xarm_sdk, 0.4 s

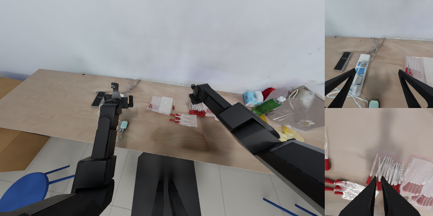R 597 -209 57, 5 -2 -100, 19 -98 2, 13. L 552 274 197, 84 9 -54, 3 -99 -13, 99. Base. Camera 219 25 643, 50 1 -87, 1 -100 -1
right.set_servo_cartesian([597.3, -209.4, 57.0, 178.6, -2.4, 10.9])
right.set_gripper_position(111)
left.set_servo_cartesian([552.2, 274.2, 197.2, -166.5, -56.4, -9.6])
left.set_gripper_position(841)
base.move(0.0, 0.0, 0.0)

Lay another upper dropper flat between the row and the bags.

right.set_servo_cartesian([579.4, -207.0, 43.5, 180.1, -2.1, 10.8])
right.set_gripper_position(106)
left.set_servo_cartesian([552.3, 274.1, 197.2, -166.6, -56.5, -9.4])
